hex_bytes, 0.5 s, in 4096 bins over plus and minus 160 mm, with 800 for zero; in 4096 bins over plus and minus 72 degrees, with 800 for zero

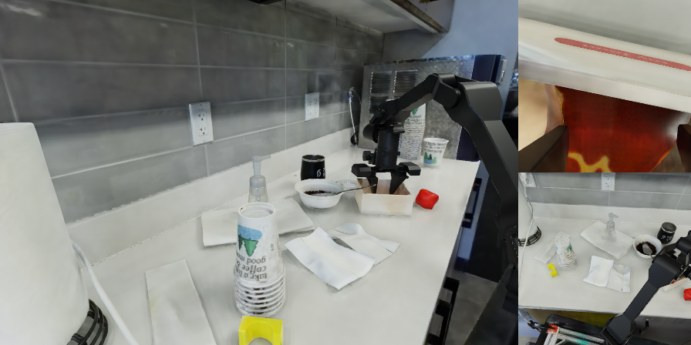R 370 333 779, -1 100 -1, 100 1 2, 49. Camera 367, -1 31 95, 100 4 0

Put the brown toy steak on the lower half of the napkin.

70476980A7FE7FD935421
